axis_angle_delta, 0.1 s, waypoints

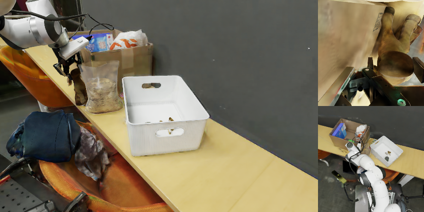R 731 347 149, 31 2 -95, -95 3 -31, 63. Camera 172 -446 549, 73 42 -54, 52 -85 5

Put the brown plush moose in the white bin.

position: 0.0 -0.1 -0.1; rotation: -0.01 -1.00 0.08 0.7; gripper: 2.6
